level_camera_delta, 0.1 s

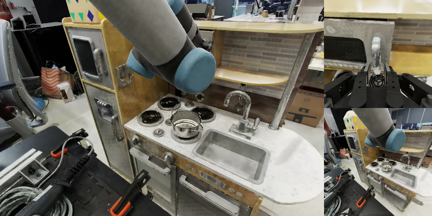R 122 171 620, 43 57 70, 85 1 -53, 26. Camera 516, -2 54 84, 100 4 0

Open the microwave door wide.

R503504504500500500499
